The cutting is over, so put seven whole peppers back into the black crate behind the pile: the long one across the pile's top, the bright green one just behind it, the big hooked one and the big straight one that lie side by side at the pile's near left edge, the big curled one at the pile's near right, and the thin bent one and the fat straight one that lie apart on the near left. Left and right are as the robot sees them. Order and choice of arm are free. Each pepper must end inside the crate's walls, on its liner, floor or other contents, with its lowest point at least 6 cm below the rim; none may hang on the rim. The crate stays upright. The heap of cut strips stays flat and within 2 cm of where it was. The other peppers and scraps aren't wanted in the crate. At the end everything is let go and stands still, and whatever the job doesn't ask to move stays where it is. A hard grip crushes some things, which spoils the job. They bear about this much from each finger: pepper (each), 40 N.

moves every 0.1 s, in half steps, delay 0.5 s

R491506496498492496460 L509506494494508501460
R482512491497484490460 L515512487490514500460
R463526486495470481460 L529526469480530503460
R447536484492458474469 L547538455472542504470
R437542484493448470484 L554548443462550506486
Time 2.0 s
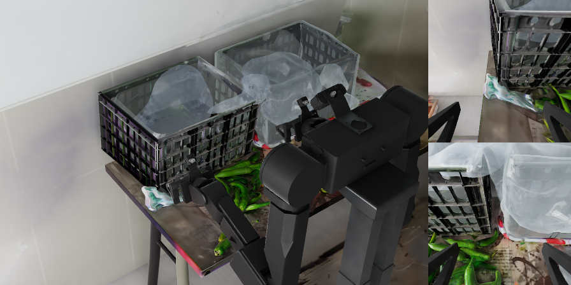C539 R554839692445536575581500559099e633850607 L466841623447538576582499557099e524850519

R435550483490446467500 L562546449464556505500
R433560486490446464500 L560548451462556506500
R428562485490444464500 L559554452461556505500
R430566489491444463500 L561562456462556504500
R434570495491446463500 L552566459462556504500
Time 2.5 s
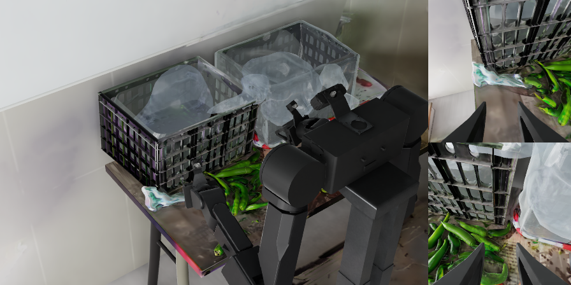C539 R544846686432551553558492581032e635847618 L477850617473554580596507528033e515845509

R436574499488450463500 L545564471465554503500
R439578501490454464500 L536564480465550506500
R445572506489464471500 L531562489470540503500
R449566501490472477500 L522558497476532502500
R468552503493482482500 L507544500483520502500
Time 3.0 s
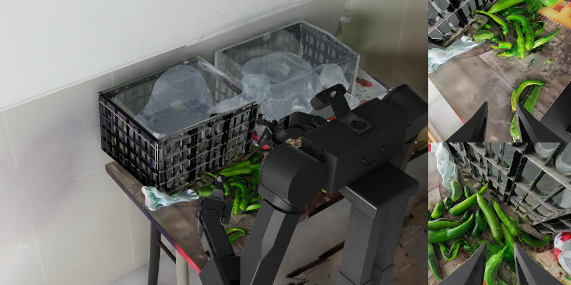C539 R525860680434575511505489599032e626838643 L497864605513578561595509470033e498834500

R482538507495490486500 L501530508492512501500
R494520505498496493500 L500514510
R496508502 L497504510
R497500498 L495498506
R495498496 L495498506
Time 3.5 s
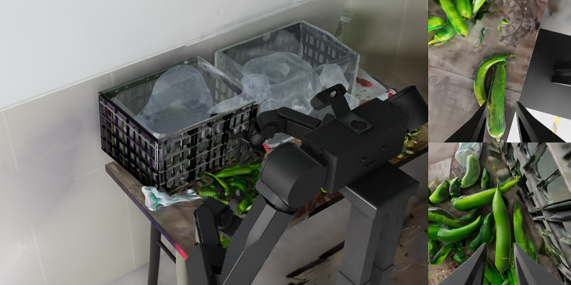C539 R512875680452587488472498596032e608827659 L505879601527590534577500437033e487831508

R495498496 L495498506
R495498496 L495498506
R494498498 L498500503
R496498499 L499500502
hold
hold
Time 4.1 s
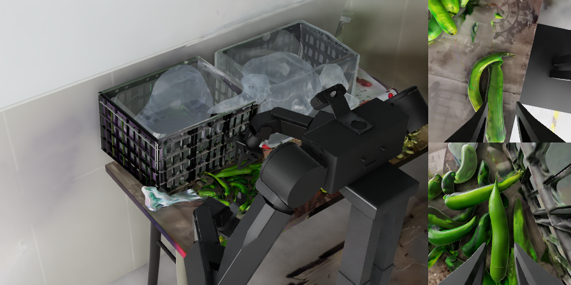C539 R512878681454588486471500596032e603824661 L506881602528591532576499434033e486831511

hold
hold
hold
hold
R498506499 L502508504
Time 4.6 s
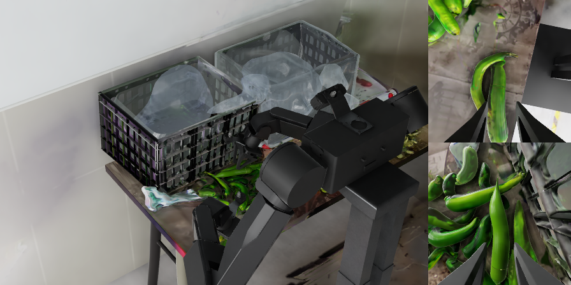C539 R511878681455588486471500596032e603824661 L505880602528591532576500435033e485831512

R495514496 L502514507
R494518495 L503518510
R494514495 L500516507498502499500
R494512498 L501516506
R493514500 L501518506
R492516497 L504520505
R495514496 L505518504
R494514498 L502516504
R493514500 L502518504
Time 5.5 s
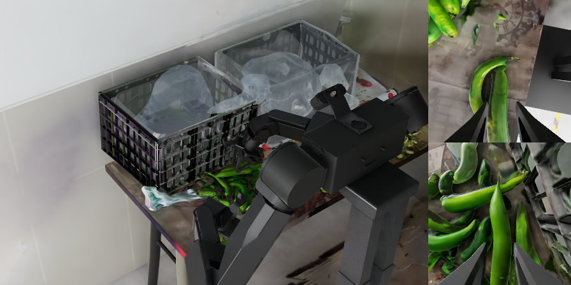C539 R510881680455588486470500595032e601824661 L506884604529590532575499434033e486833514

R494516498 L504520505
R495514496 L505516504
R498510499 L502508501
R500504500
hold
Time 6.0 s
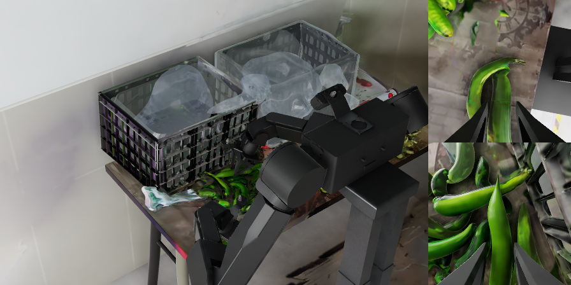C539 R509885680455588486470500595032e599823661 L507888606529590532575499434033e487834516

hold
hold
hold
R500502497500498500495 L498500499500500500495
R500502497500498500495 L498500499500500500495
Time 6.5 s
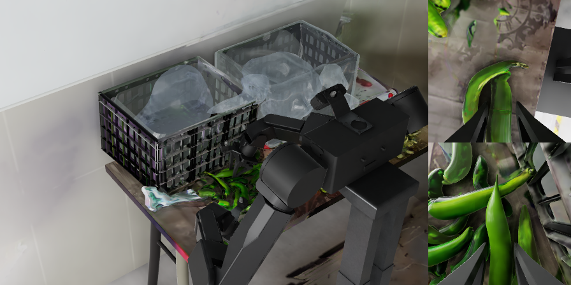C539 R508886680455588486470500595032e598823661 L508890606529590531575499434033e488835517

R500502500500500500491 L498500499499500502491
R500500500500500500491 L498500499499500502491
R500500500500500500491 L498500499500500500491
R500500500500500500491 L500500500500500500494
R498498499500500500492
R500500500500500500495
R498498499500500500495
R499500502500500500495 L500500500500500500506
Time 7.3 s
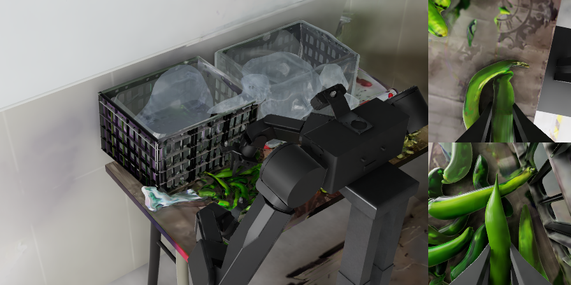C539 R508886680455588486470500595017e597823661 L507890606529591531575499434020e488835517

R500488500500500500505 L500486500
R500476500 L500470500
R497450498 L501434506504498498500
R497432498 L494406511506496499500
R500408497500502507500 L481374521509492504500
R510398497500506507500 L478352529512488504500
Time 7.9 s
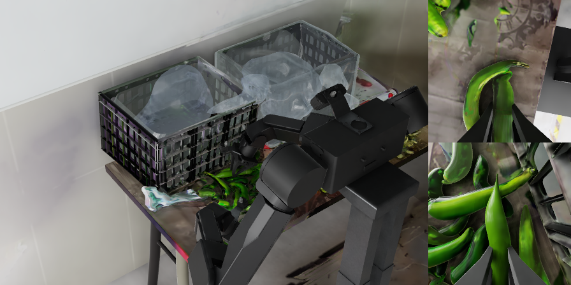C539 R509887680457589487470500595015e598823661 L507890606528591530575498434019e488834517

R510384497501508508500 L478342539516484502500
R509376494501508508500 L476344542516480502500e441456525
R507370490503508510500 L473348545516476502500e435450536
R509370489503510510500e523482523 L471352538512478507500
R507370488504510511500e522470534 L477362553514476498500
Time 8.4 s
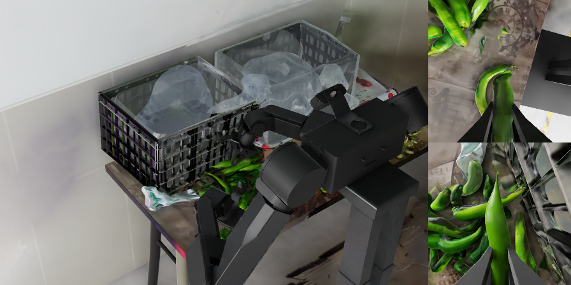C539 R508868678457589486471501596015e599824660 L506868608528591531580496440019e483831518

R512370497511510506500 L475364572518476496500e433428572
R491364508506514512500 L454382583513478503500e428414581
R484370521508516509500e501410568 L441404583509478504500
R467396550506522509500e483412558 L430436598506478499500
R454418570508524509500 L432454615505482496500e476440587
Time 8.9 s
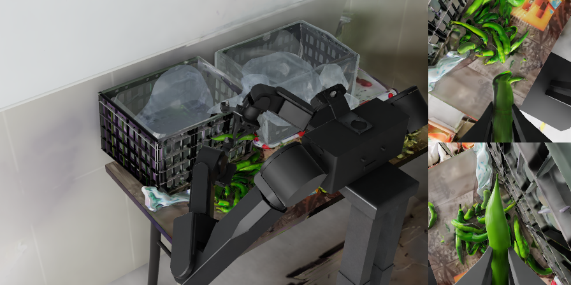C539 R510836676452587491485502599015e602820664 L497830623518587547594499466019e470820530

R442458586501528506500 L425470621504482495500e476430585
R428484591498526506500e450432520 L410480615500482497500
R430512598495530504500e451434515 L410502618499482494500
R440530605497532500500 L418516624499484494500e506444590
R446568587496532499500 L417540618496482495500e513446588
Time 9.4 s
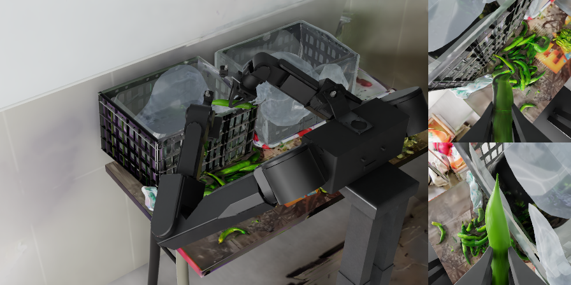C539 R503809685444583504503497600015e599805674 L483809645508582557598502482019e461806549

R455598569494532498500 L410554608494478495500
R474622548494530495500 L425594591494472495500
R489632534493530492500 L440624575492472494500
R498630516495526494500 L463646545490474493500
R506638499493520492500 L469650524488472496500
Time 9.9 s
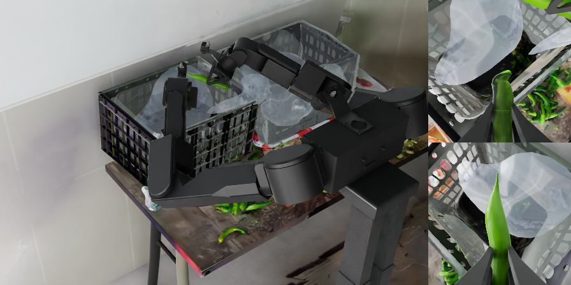C539 R484810708440578519528498596015e587793676 L463807675501580560600503495019e461793570

R509618492493514492500 L488632503491478496500
R514596495493512492500 L499624492489482494500
R511564496496508495500 L508600486491490496500
R509550494498506496500 L509578484491492496500
R508534493 L509544492
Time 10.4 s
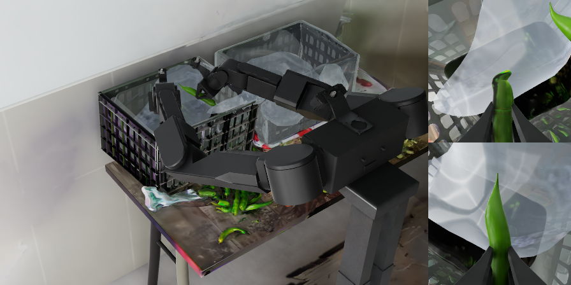C539 R478836717446578531550500587015e576795671 L449831694489580559599501517019e469789588

R508522493 L509526494
R505514496 L511520496
R504512498 L512518497
R505512496 L512518497
R505512496 L512518497
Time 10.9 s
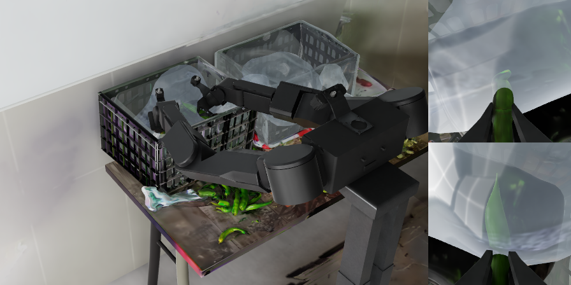C539 R479849716450580533556500583015e573798667 L448848694485583554596500526019e475792593

R502510497 L511516499
R504508498 L508510499
L503504500
L500502500
hold
hold
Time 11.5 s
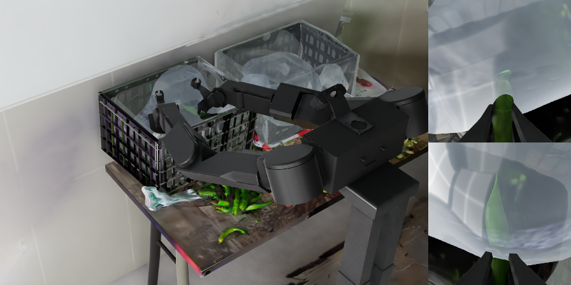C539 R480850716451581533556500583015e573799667 L448850693485583553596500526019e475793593

hold
R500498500500500500517 L498502499500500500514
R500498500500500500517 L498500499500500500513
R499498502500500500510 L498500499500498500507
hold
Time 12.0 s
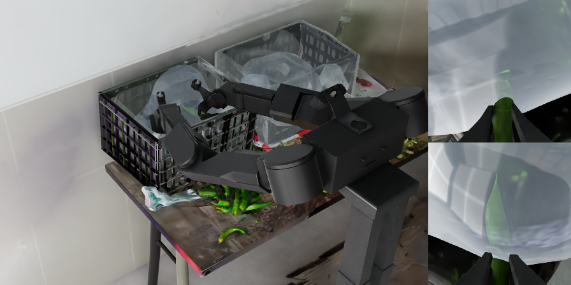C539 R480851716451581533556500583015e573799666 L449850693486583554597500526019e475793594

R502484501 L503482500
R502470501 L501462498500502500500
R498434499503496502500 L505416496503508502500
R504410501503494502500 L497382488503506502500
R509380494506492505500 L505352474508512503500
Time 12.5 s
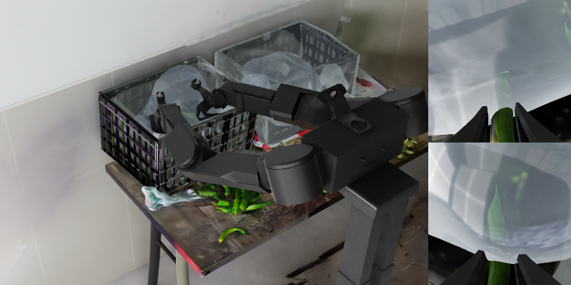C539 R480851715451581533556500583030e574799667 L449850693485583554596500527030e475793593

R513364487506490505500 L524340463509518502500
R519354469508482509500 L544346443510524503500
R530358457510478507500 L556364424509528504500
R550388438510474507500 L570404402506532505500
R564418423510470507500 L578446386505532504500
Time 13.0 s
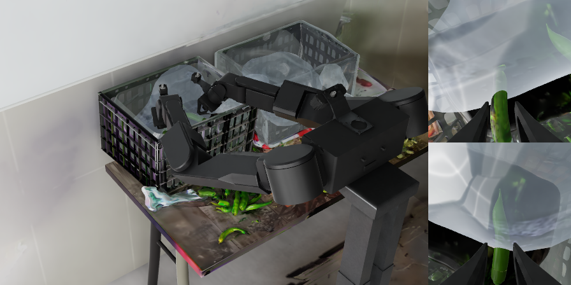C539 R483839713454583531554499584030e578799670 L452837688488587548598501522030e470793586

R574468410508464506500 L585492376502534501500
R580506408508464503500 L585508376500534503500
R574548426510462500500e602524505 L577528383500536503500e473492394
R562572442512460501500e599512505 L573544388500540503500e473478397
R553604470512464494500 L552578389493538510500
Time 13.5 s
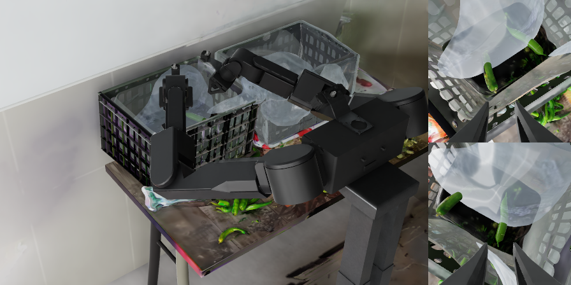C539 R493811701447581527537493593030e593799675 L466811667499586551600501499030e459792567

R540622478505464494500 L558598401493538502500
R529630495505468494500 L557614413490538500500
R527632518506474492500 L542616419490536503500
R525638529504478491500 L526620429492534504500
R518638532506480492500 L521628433492532501500
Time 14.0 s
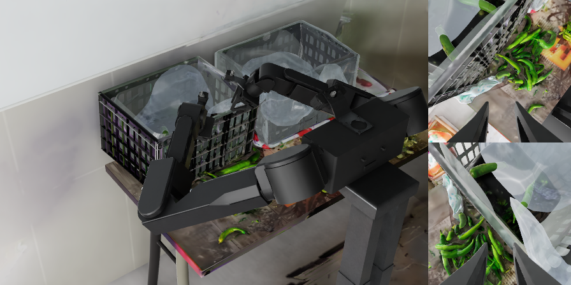C539 R509824684438577515503483598030e613805676 L483821640513586549595504468030e455796544

R517634531504482491500 L513634440489526501500
R511626526502482491500 L507634442487524500500
R503600520500486493500e457512490 L504612458490522500500
R499578522502490494500e458508493 L505594471492516501500
R493546520500496500500 L508562486496510499500
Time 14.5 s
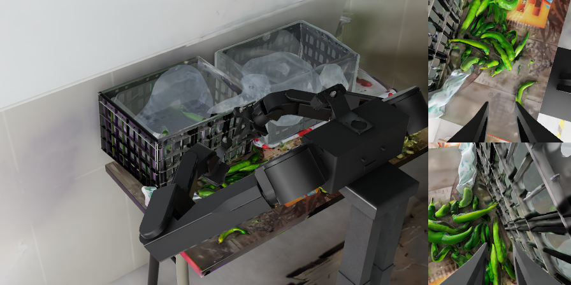C539 R513854684436577502472474593030e618808675 L497851623529588538575504434030e457801532

R498534519501498496500 L504546488496506499500
R495510514 L498524493
R491494511 L497508498
R490488507
R490490507
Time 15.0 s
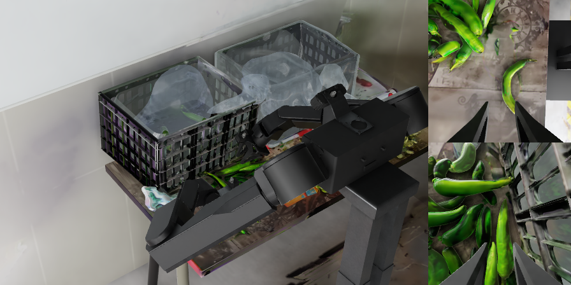C539 R514878687439579495458474587030e612810674 L500877613534590527561501421030e459807532

R490490507
R490490507
R492492504
R496496502
hold
hold
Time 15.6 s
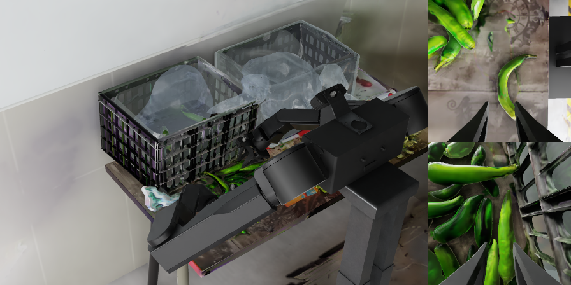C539 R515881688441580495458474587030e610810673 L499880612534591526560500420030e460808533

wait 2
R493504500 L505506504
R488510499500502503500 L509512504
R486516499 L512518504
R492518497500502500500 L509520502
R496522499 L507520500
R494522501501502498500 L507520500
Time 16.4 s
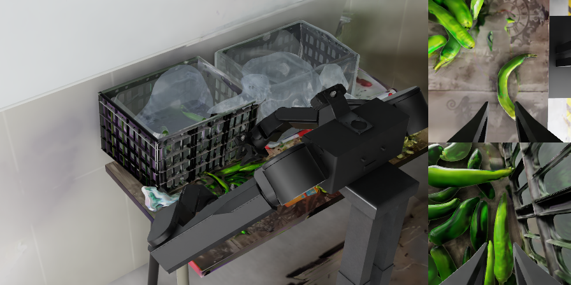C539 R513880689440580495458473587030e609810673 L500880612534590525560500420030e461809533

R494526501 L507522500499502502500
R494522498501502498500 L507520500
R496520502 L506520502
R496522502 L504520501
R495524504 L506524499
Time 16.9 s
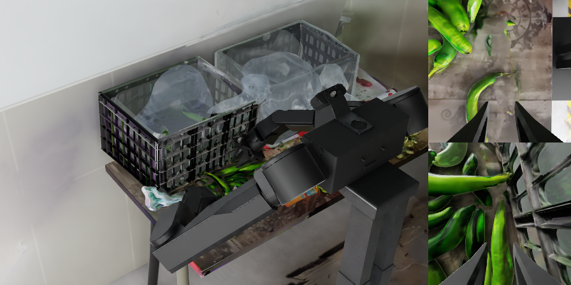C539 R510883689439579496459473587030e605810672 L502884613534590526560500420030e462811535

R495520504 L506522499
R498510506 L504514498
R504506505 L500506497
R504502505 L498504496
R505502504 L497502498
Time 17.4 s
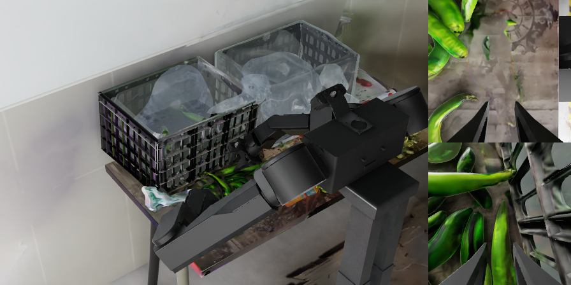C539 R508888688439579496460473587030e601811671 L504888614534590525559500419030e463813537

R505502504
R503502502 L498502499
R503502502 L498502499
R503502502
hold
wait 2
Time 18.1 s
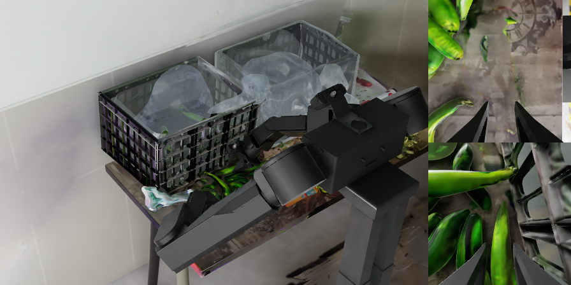C539 R507889688439579497460473588030e599811671 L504889614534591525559500419030e464814537

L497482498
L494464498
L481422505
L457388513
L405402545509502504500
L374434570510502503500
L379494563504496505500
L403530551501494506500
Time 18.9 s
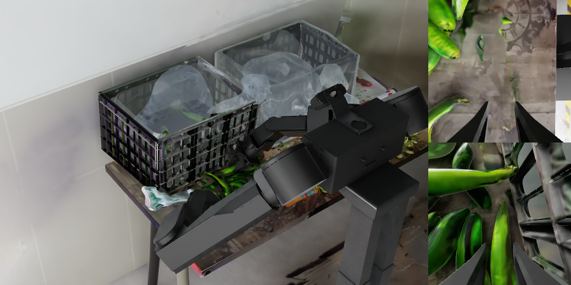C539 R507889688439579497460473587030e599811671 L505886612536591521559495419030e462811538

L456532532
L477526520e511516521
L486506512e504508508
L493494515
L501496506
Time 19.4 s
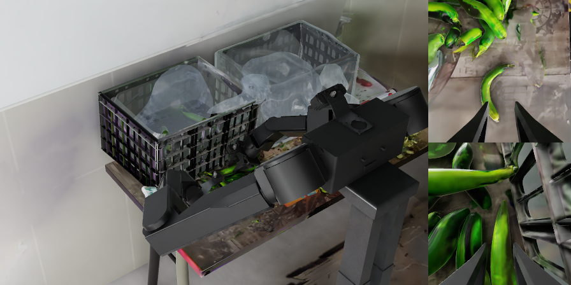C539 R507889688439579497460473587030e599811670 L483877621536590524557499418030e457803541

L501496506
L501496506
L501496506
L501494506
L502494504
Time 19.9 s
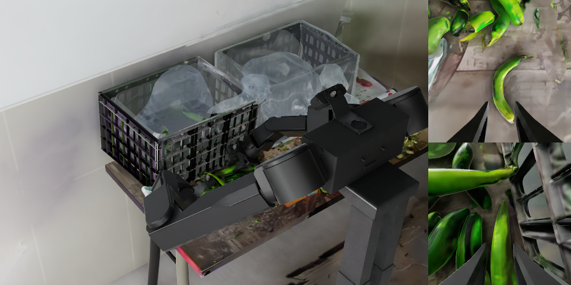C539 R507889688439579497460473587030e599811670 L480881623535591523557499418030e459805545

L501494506
L500496503
L500496503
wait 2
L502506504
L504514505500504500500
L505520506
L502518504499502502500
L498520499
L500524497
L504528498498502503500
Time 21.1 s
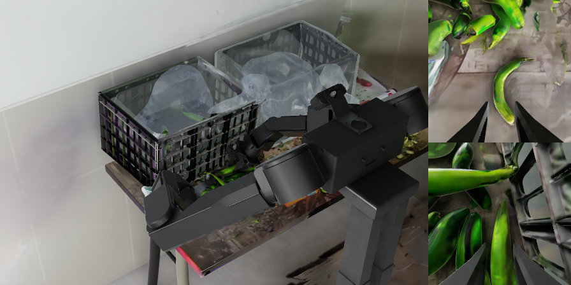C539 R507889688439579497460473587030e599811670 L481881624536590524557500418030e459805546

R503500500 L504526498
L506526495
R500500500500502500500 L503528492
L506532492
R498498496 L507532490
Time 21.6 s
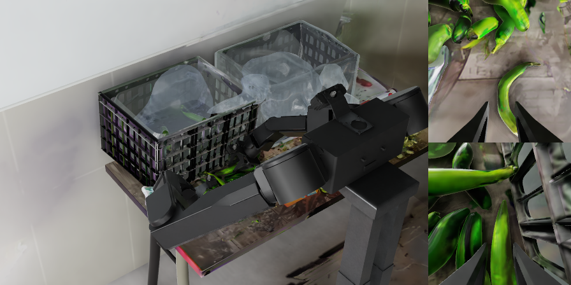C539 R507889688439579497460473587030e599811671 L482884627535590525556501417030e460807549

R498500496 L507526488
R498500496 L504518485
R498500496 L500514487
R498500496 L500514487
R499500494 L500514487
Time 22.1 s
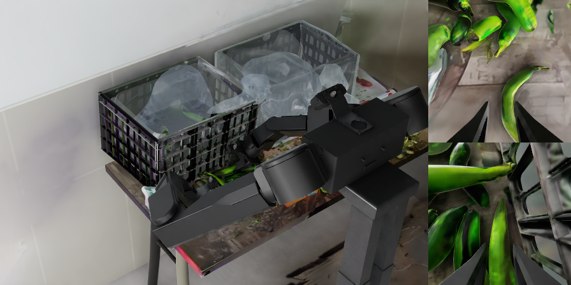C539 R508889689439579498460472588030e599811671 L483887628535590525555502417030e461808551

R499502494 L501514486
L501512488
L500508493
L497502498
hold
hold
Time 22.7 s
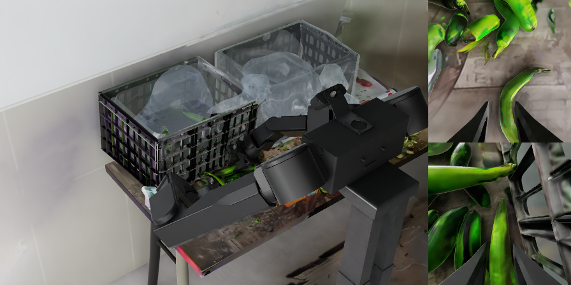C539 R507889689439580498460472587030e599811671 L484888628535590524555501417030e462808552

R500500500500500500495 L498500499500502500495
R500500500500500500495 L498500499500502500495
R500500500500500500491 L497500500500500500491
R500500500500500500491 L498498503500500500491
R500500500500500500491 L499496502500500500491
R500500500500500500495 L500496503501500498492
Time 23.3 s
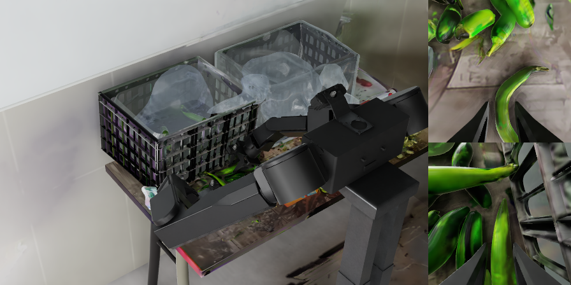C539 R507889689439580498460472587028e599812670 L484889627535591524555500416028e462809551

R500500500500500500495 L500496503501500498493
R500500500500500500495 L499496502500500500495
R500500500500500500505
hold
hold
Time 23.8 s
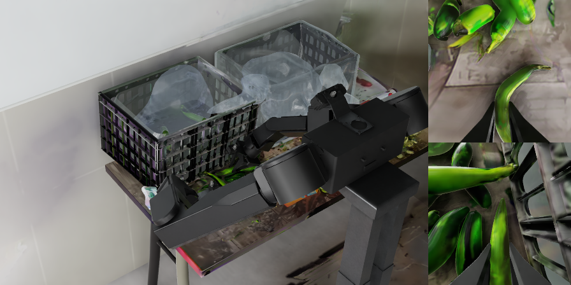C539 R507889689439580498460472587020e599812670 L483890627535591523555500417015e462809551

R502488497 L500484503500500500505
R505476494 L500472503
R509446489 L498440506503498500500
R511420489 L493410510506496499500
R509386482501502506500 L481376521510490503500
R507368475500504507500 L483356532510484503500
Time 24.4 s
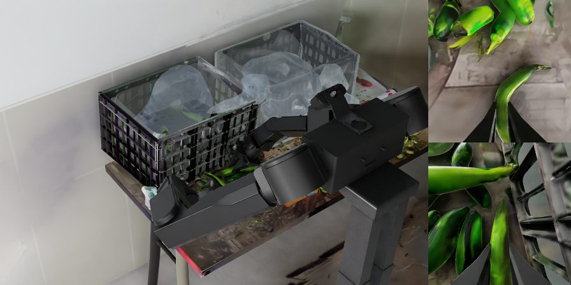C539 R508889688440580498460472588019e602812671 L484890626536591522555498417013e462808550

R503354470500502510500 L487348540513480503500
R503350472500504507500 L490348546514474501500
R504348478500508507500 L492352544514470501500e486474482
R502346484501510508500e522492504 L493354545514468501500e490482490
R498340493500514510500e507488508 L495356556518466499500
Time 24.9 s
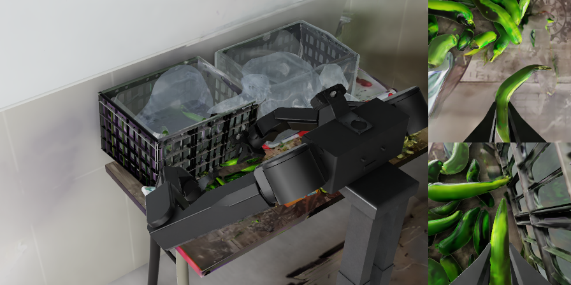C539 R512870685442581499464475590019e612811673 L484869628536590525563496423013e458804546

R488338499496518512500 L490358563518466499500
R474350521498520509500 L483366578517466498500
R459354544497526510500 L485378595517468498500
R435384569493530510500 L478402611515470497500
R422420589490532507500e421434525 L456422620511470499500e507456596
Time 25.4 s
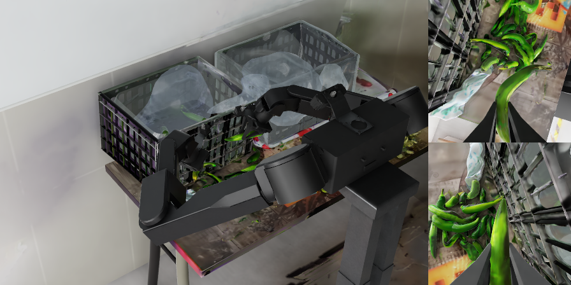C539 R515837680441581502476481595019e619807675 L479836639525587542586500448013e455797545

R419466609486536502500e418432518 L437454625507470498500e513450601
R424490618490536500500 L427474628504472501500
R427534608487540497500 L431522623501470496500
R433564597488542496500 L436552617498470496500
R451598574490538493500 L445594589494468498500
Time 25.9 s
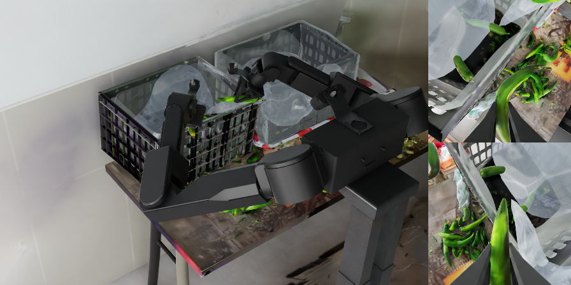C539 R505809692438578510502488599019e608799679 L473810663513581557597500477013e456791560

R467614556492536491500 L453618565494464498500
R484624533493530492500 L472636534492468497500
R495628516494526491500 L486646512490472497500
R503620502494520491500 L499644494488480499500
R506602495496514492500 L504624488490484497500
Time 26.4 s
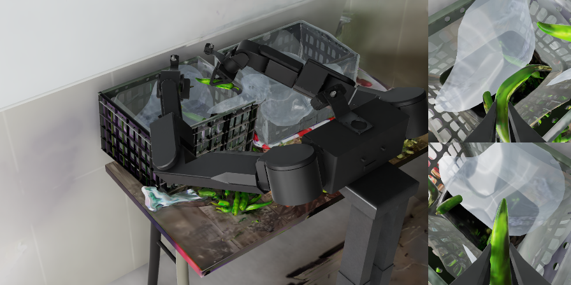C539 R488818716443579523534498594019e590792678 L458815693499577563600500501013e464785583

R504562498499510494500 L503580490494490498500
R501540498501506496500 L502552494494494501500
R496516499 L502528497
R496506495 L507520498e510516503
L507512498e507516500
